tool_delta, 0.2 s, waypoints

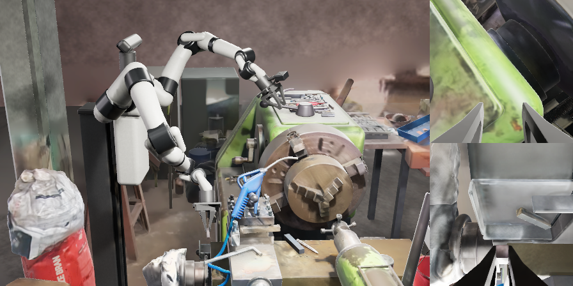R -25 889 1546, 3 85 -53, 100 0 7, 9. L 262 525 1881, 63 75 -20, -55 25 -80, 32. Camera 610, 0 34 94, 100 0 0

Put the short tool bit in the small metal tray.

R510501519500495500491 L502501499500501500502
